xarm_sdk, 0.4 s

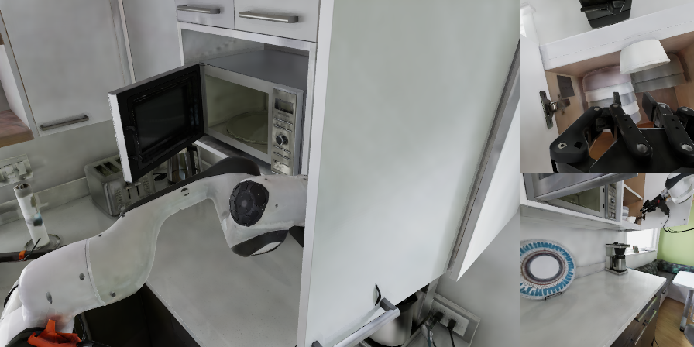R 639 -251 636, 93 -5 -35, 14 96 23, 34. Camera 21 -594 1058, 59 65 -48, 74 -67 0
arm.set_servo_cartesian([639.1, -250.6, 636.2, 146.5, 65.1, 140.6])
arm.set_gripper_position(334)

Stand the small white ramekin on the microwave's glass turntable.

arm.set_servo_cartesian([668.2, -252.5, 627.8, 147.2, 65.4, 143.2])
arm.set_gripper_position(338)
